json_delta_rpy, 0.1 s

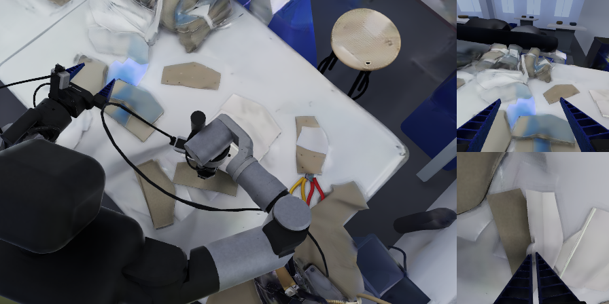R 336 -168 65, 1 14 -99, 100 0 1, 8. L 441 203 207, 95 -17 -25, -17 -98 5, 103. Camera 60 -322 1274, 26 9 -96, 34 -94 0

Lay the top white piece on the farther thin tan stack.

{"right": {"position": {"x": -11.6, "y": 0.8, "z": -3.2}, "rotation": {"roll": -0.1, "pitch": 0.0, "yaw": 2.5}, "grip": 0.00}}
